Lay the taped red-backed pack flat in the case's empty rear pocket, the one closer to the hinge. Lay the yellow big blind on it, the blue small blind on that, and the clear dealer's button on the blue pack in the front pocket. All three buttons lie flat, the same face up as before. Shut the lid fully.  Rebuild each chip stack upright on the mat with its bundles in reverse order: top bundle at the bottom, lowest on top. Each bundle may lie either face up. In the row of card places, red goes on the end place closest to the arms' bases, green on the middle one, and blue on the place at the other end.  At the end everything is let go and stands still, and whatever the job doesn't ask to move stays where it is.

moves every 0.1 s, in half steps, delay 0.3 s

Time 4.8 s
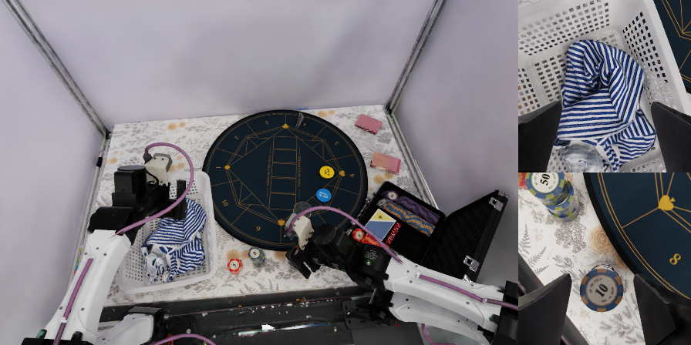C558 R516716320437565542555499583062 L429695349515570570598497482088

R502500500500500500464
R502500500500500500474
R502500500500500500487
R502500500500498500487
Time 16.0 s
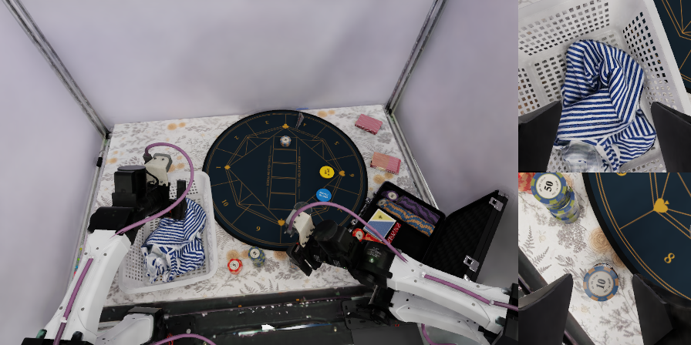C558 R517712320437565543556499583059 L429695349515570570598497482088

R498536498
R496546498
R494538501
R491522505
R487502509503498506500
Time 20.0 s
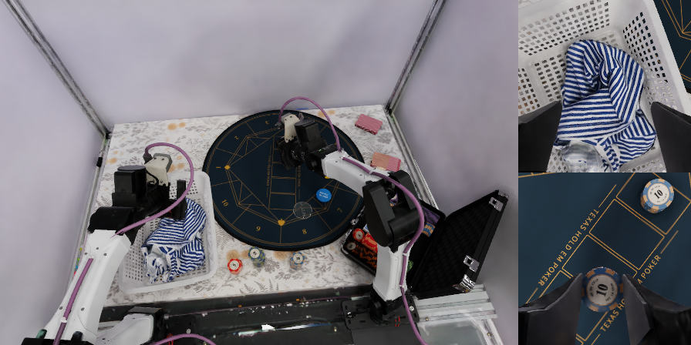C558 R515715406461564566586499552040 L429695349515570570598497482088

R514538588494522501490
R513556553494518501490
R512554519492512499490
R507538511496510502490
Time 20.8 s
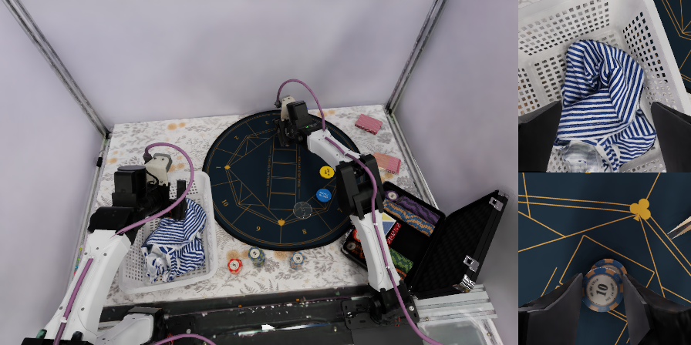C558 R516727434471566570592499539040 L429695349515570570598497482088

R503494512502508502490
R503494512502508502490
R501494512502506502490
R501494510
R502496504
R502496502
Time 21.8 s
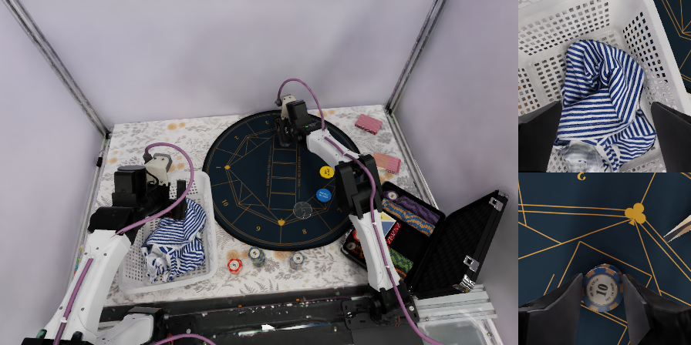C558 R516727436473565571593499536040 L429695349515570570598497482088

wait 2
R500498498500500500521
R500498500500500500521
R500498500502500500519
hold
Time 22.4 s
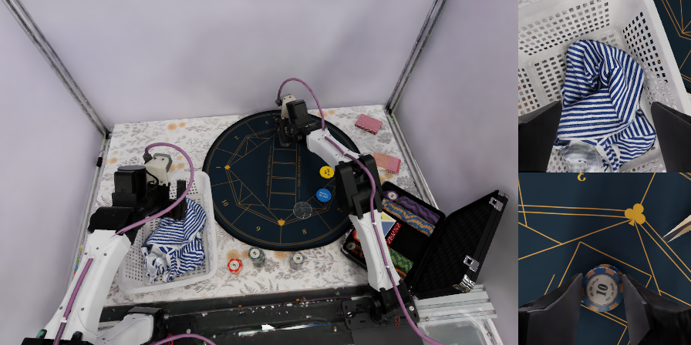C558 R516727436473565571593499536040 L429695349515570570598497482088

R500482498
R500466498
R500444498
R500422498
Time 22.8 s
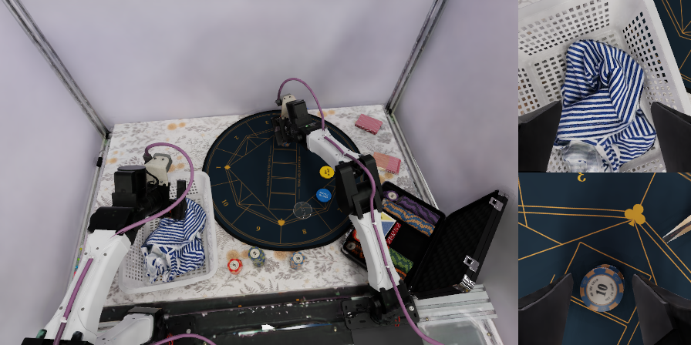C558 R516727436473565571593499536060 L429695349515570570598497482088

R501424472502496500500
R504440440500492500500
R505458388496482498500
R498458357500474500500
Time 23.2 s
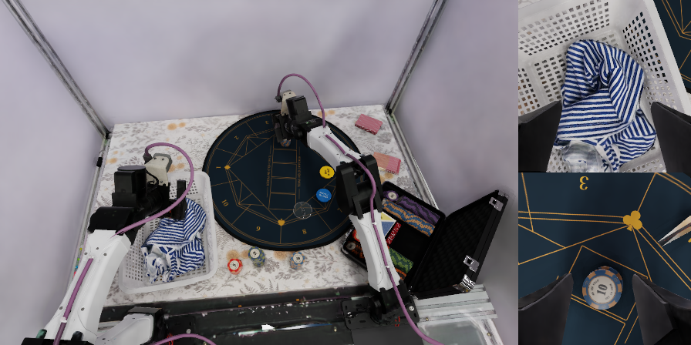C558 R516722437473564572593499536060 L429695349515570570598497482088

R487452338508460503500
R476446329512450505500
R469450324514440505500
R469458322514436505500
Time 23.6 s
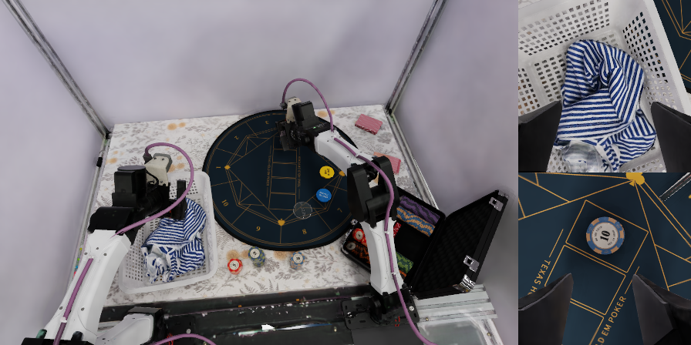C558 R520720420473569566592500538060 L429695349515570570598497482088

R471470318512432505500
R476480313510430503500
R476488309508428503500
R479492303506426503500
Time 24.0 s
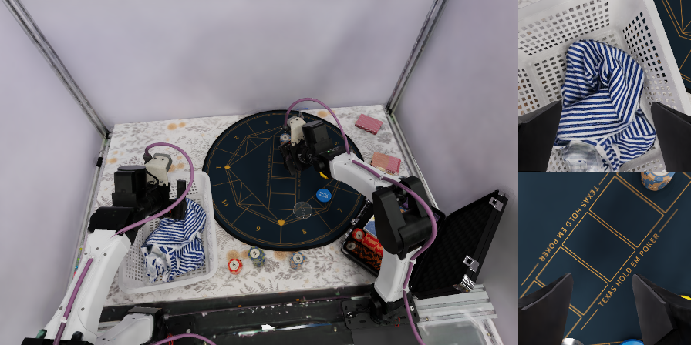C558 R520713394457568560582500558060 L429695349515570570598497482088

R481500297502428502500
R486510292498430500500
R490520286496436498500
R495530283492440495500
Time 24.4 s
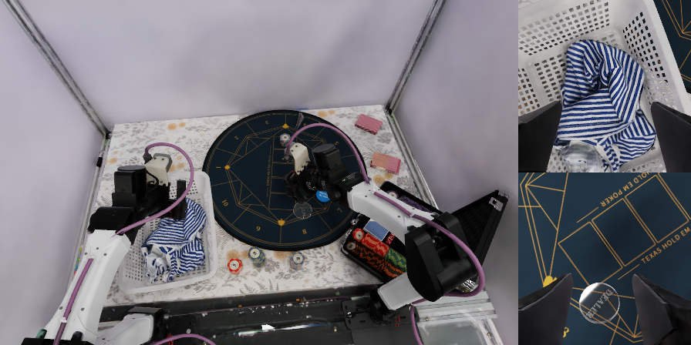C558 R518709367440564548562498579060 L429695349515570570598497482088

R500540305490450495500
R504550330488460495500
R509562380489474493500
R510570419487482491500
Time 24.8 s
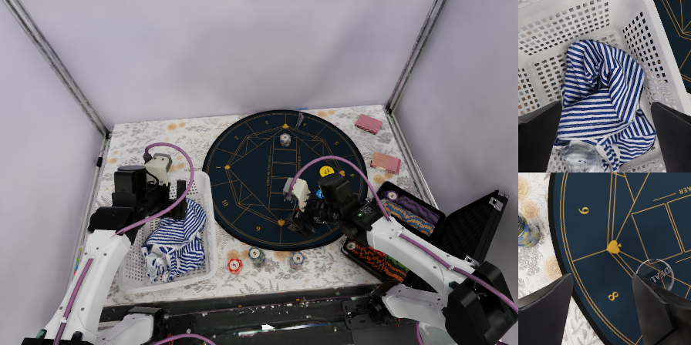C558 R515707339428562532537495593060 L429695349515570570598497482088

R512558457489492491500
R510544475491498493500
R508530483492498495500
R506526484492498497500
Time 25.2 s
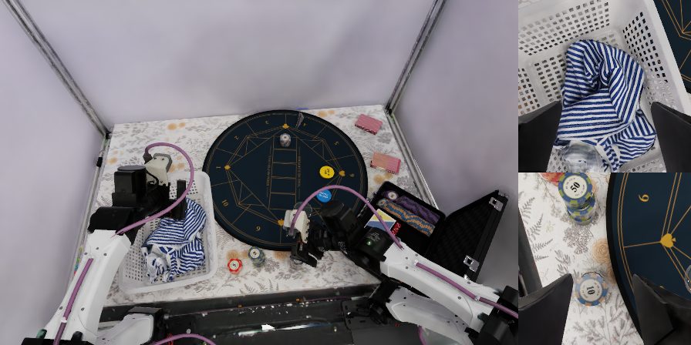C558 R514711322424562521523496597060 L429695349515570570598497482088

R504526484494498497500
R504526484494498497500
R504522484494498497500
R501512490
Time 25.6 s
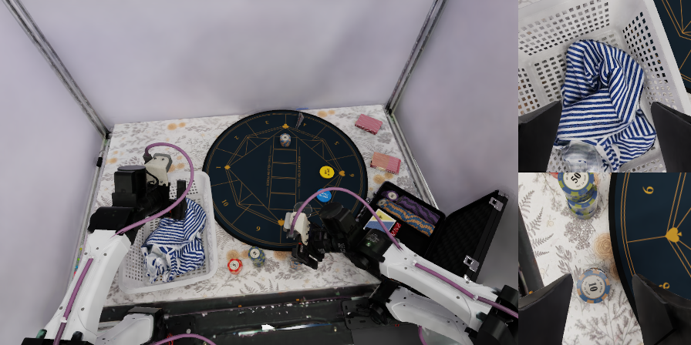C558 R515713321425563520523497597060 L429695349515570570598497482088

R498502496
R498500498
R500502496
hold
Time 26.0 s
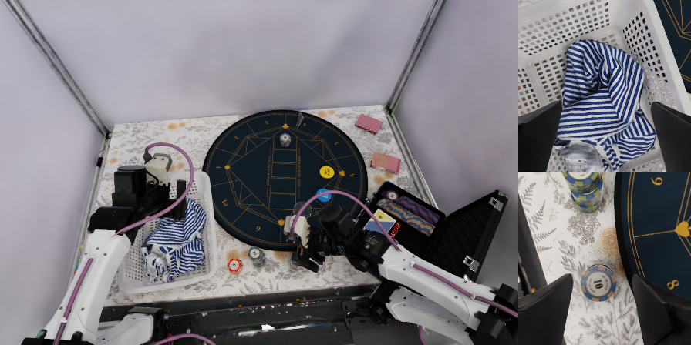C558 R516716320426565519523498597060 L429695349515570570598497482088

hold
hold
hold
hold
R500508496
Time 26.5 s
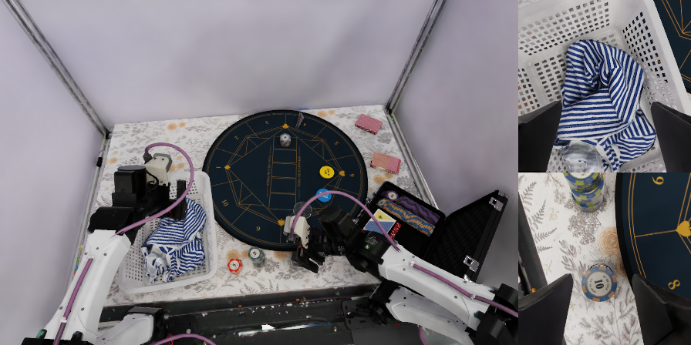C558 R516716319426565518523499597060 L429695349515570570598497482088

R499518494498498500500
R499536494
R498546498
R496542502
R494528503
R489506507503498506500
R489496507503498506500
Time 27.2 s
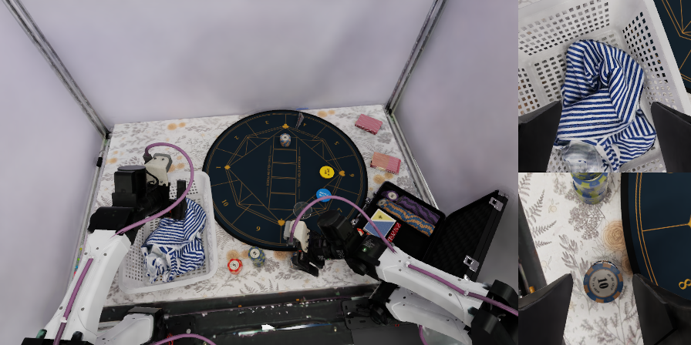C558 R517722318427566517523500597060 L429695349515570570598497482088

R493496505
R496498502
hold
hold
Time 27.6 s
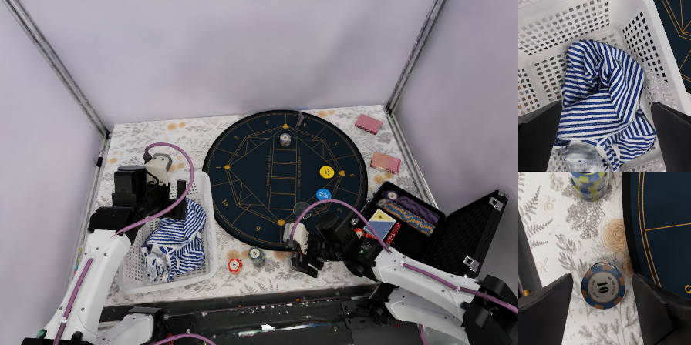C558 R516725318426565517522500598060 L429695349515570570598497482088

hold
hold
hold
hold
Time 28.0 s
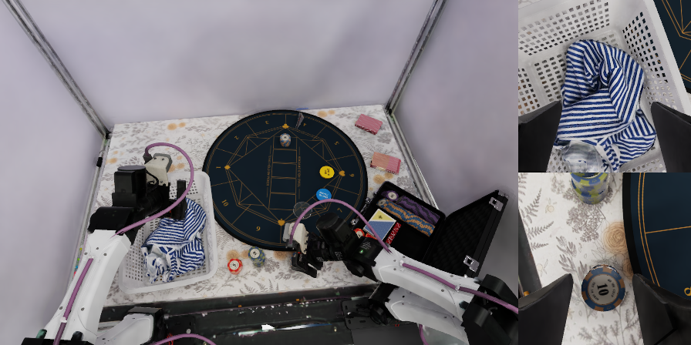C558 R516724318426565517522500598060 L429695349515570570598497482088

R500500502500500500466
R500500502502500500466
R502500502502500500475
R502500502502500498487
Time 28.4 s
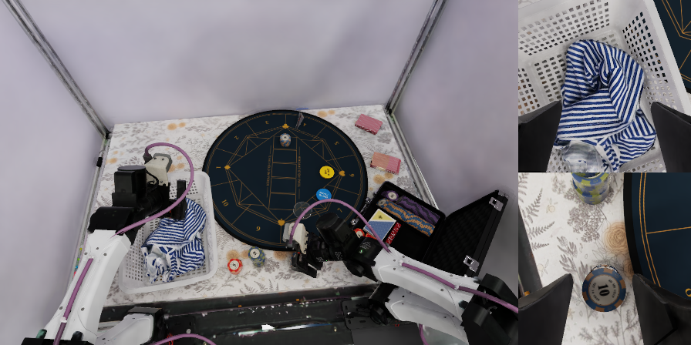C558 R515724318425565516521500598055 L429695349515570570598497482088

R502500500502500500487
R502500500500500500487
R502486502
R502472504
R500456538502506498490
R499440574502512500490
R494434626504522502490
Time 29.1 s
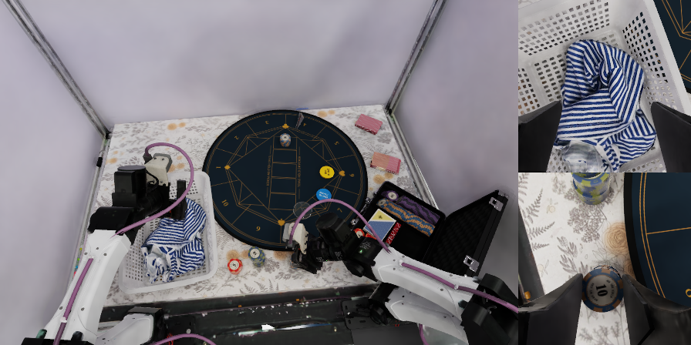C558 R515724318425565516521500598039 L429695349515570570598497482088

R491444656504526502490
R492458668504532502490
R489460674504536502490
R487456682508540505490
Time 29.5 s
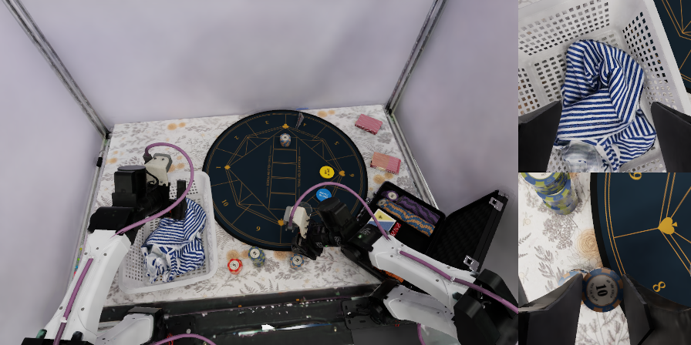C558 R517719330428566523531501595039 L429695349515570570598497482088

R488452694512548505490
R493454700512554505490
R497458701510560503490
R501460701508562503490
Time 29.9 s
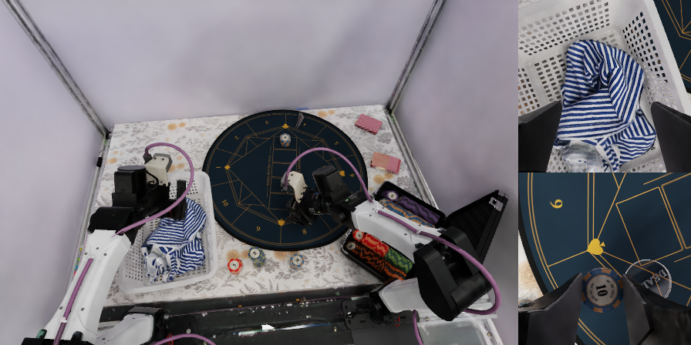C558 R516718354434568533547503588039 L429695349515570570598497482088

R503460701508564503490
R507464700508564503490
R511470696506564503490
R514478686504560502490
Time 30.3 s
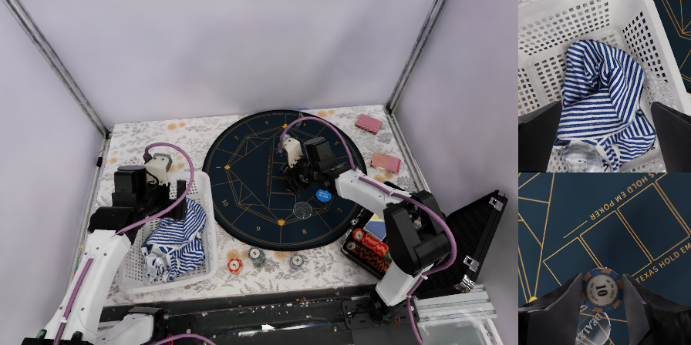C558 R515716382445567549567501574039 L429695349515570570598497482088

R519484681502556502490
R521492657500548500490
R523496639498542500490
R523520593496532500490
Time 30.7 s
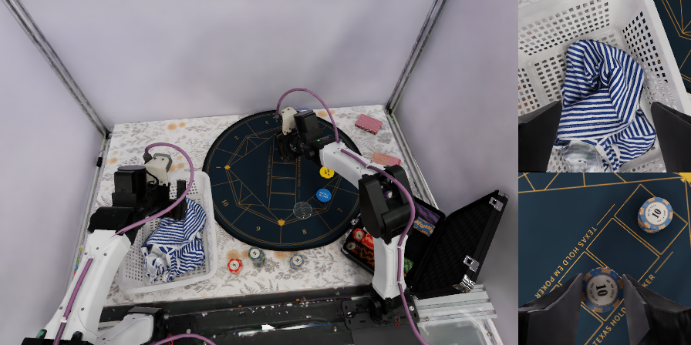C558 R513714409456565562582500557039 L429695349515570570598497482088

R521542558496524498490
R522546524496518498490
R517532516498514498490
R512504517504510500490
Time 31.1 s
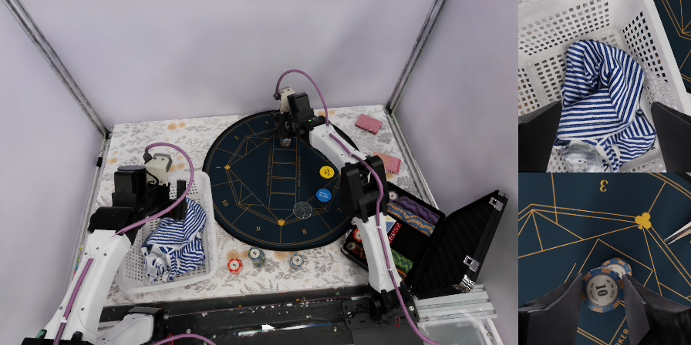C558 R514717433468564570591500542039 L429695349515570570598497482088

R513494515506510501490
R513494515506510501490
R513494515504510500490
R513494513504510500490
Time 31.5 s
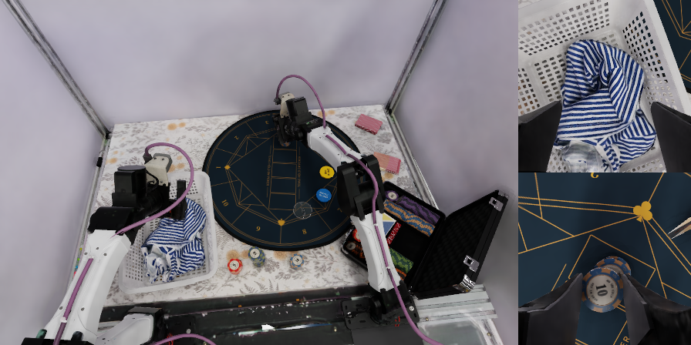C558 R515723433470567568592500539040 L429695349515570570598497482088

R513494513504510500490
R511494513504508500490
R509494511504506500490
R505496509
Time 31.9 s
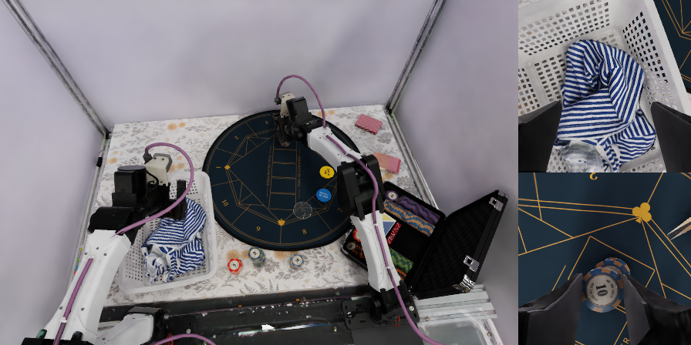C558 R515723434471566569592500538040 L429695349515570570598497482088

R501496506
R498498502
R496498500
R496498500
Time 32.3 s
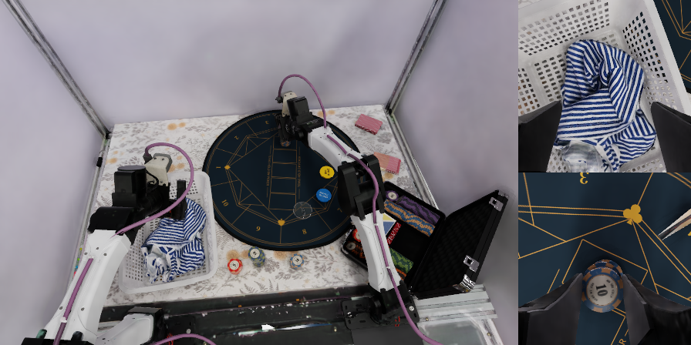C558 R516722435473565571593500536040 L429695349515570570598497482088

R496498500
R496498500
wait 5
R498498500500498500521
R498496500500498500521
R498496500500498500519
R498496500
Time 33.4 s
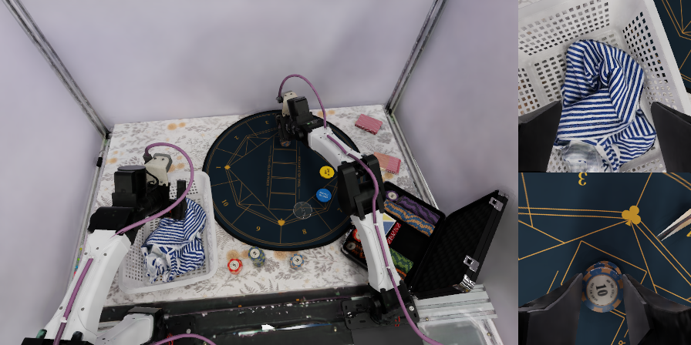C558 R516723435474565571594500535040 L429695349515570570598497482088

R498480500
R500466498
R500448496
R503442490
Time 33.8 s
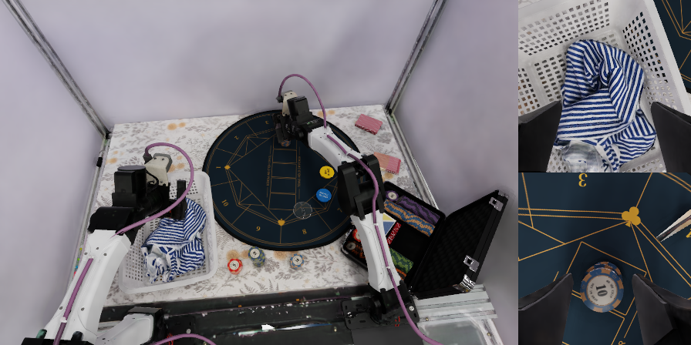C558 R516722435474565572594500535059 L429695349515570570598497482088

R504456462494496497500
R506476434492490497500
R507496386490480495500
R505478362498470498500
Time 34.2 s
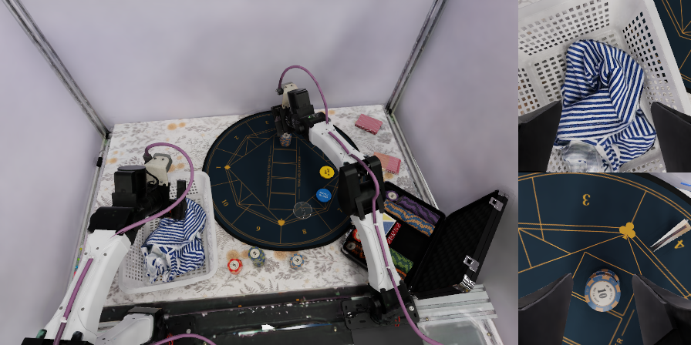C558 R515713438473561574594500535059 L429695349515570570598497482088

R495450343510456503500
R482434336519444508500
R476440327521434510500
R477458321519426508500
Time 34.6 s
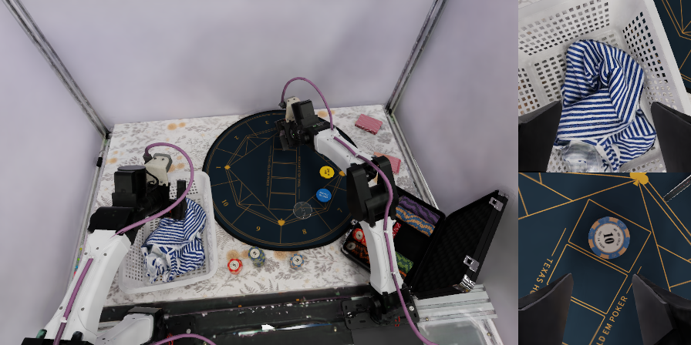C558 R519720424472570566592500539059 L429695349515570570598497482088

R479476315515420507500
R482488309512416505500
R483494303509414507500
R483498297509414507500
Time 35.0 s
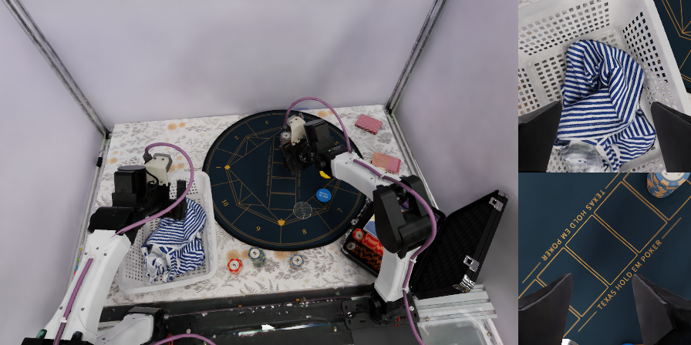C558 R519713394452566558577501563059 L429695349515570570598497482088

R486506288505416507500
R491516280502418504500
R493524278498422504500
R499532277494428501500
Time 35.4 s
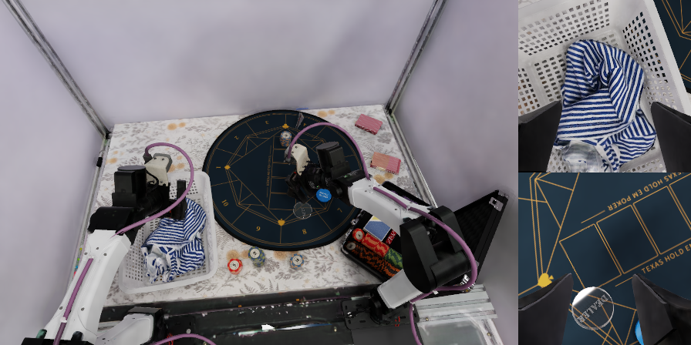C558 R517711368432562540550498587059 L429695349515570570598497482088

R503542295492440501500
R508550316490452499500
R511556368488466499500
R513560411486478497500
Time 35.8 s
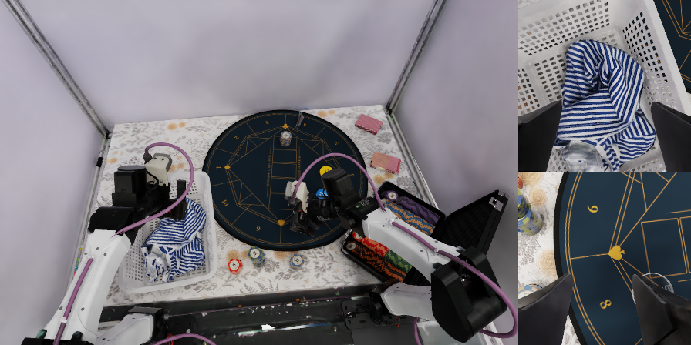C558 R515711343422559520521495598059 L429695349515570570598497482088

R513548449486488497500
R509536465490492497500
R507524473492492499500
R507522473492492499500
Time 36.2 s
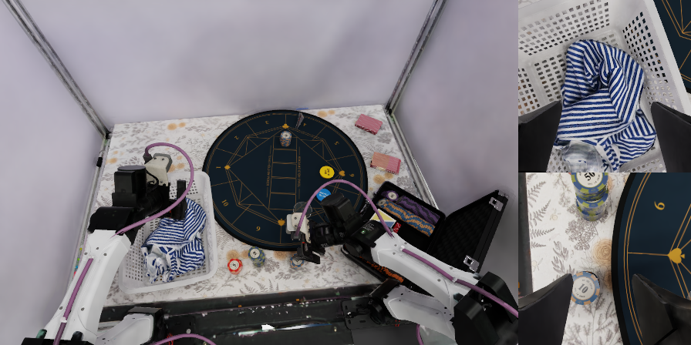C558 R514716322419559505503495600059 L429695349515570570598497482088

R507524471492492499500
R507524471492492499500
R507520473492494499500
R504508482496494500500
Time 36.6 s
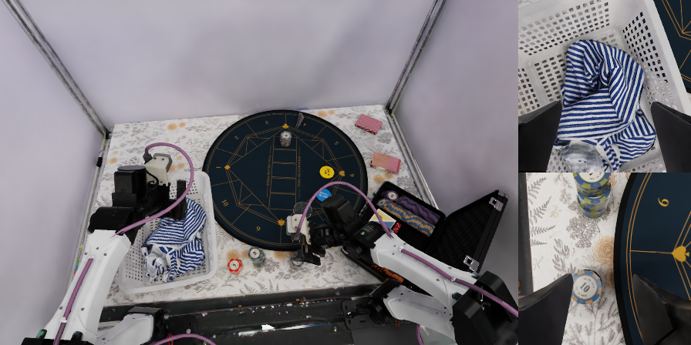C558 R515717322419559504502496600059 L429695349515570570598497482088

R501502490
R501500494
R502500496
hold
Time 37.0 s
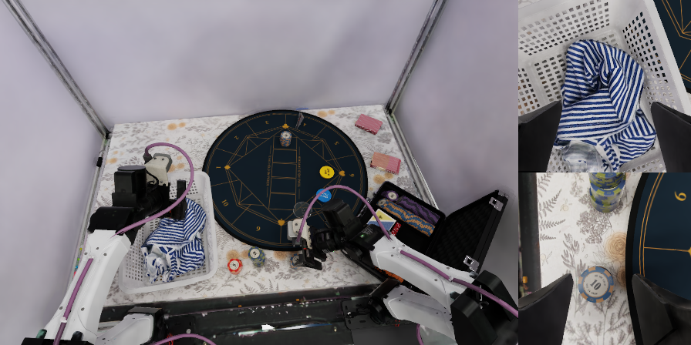C558 R515720319420559501500499600059 L429695349515570570598497482088

hold
hold
hold
hold
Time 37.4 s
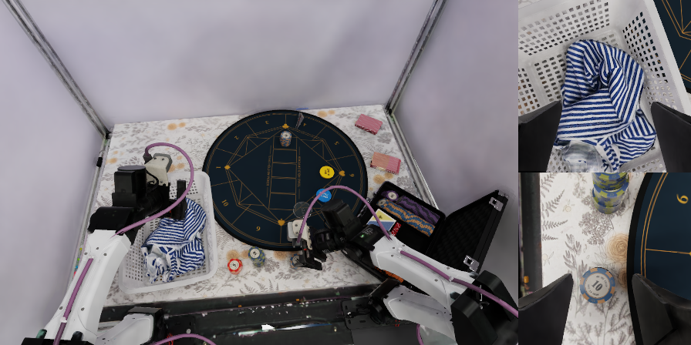C558 R515720319419559500498498600059 L429695349515570570598497482088

hold
hold
hold
R498508498
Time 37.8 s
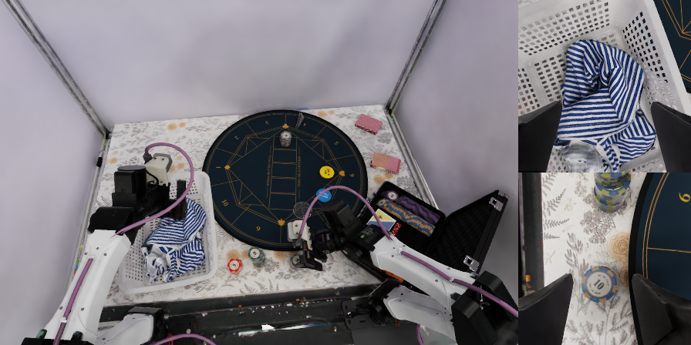C558 R515720318420559499498499600059 L429695349515570570598497482088

R499518494498500500500
R499536494
R496548498
R494544503
R491532507
R489508513506502505500
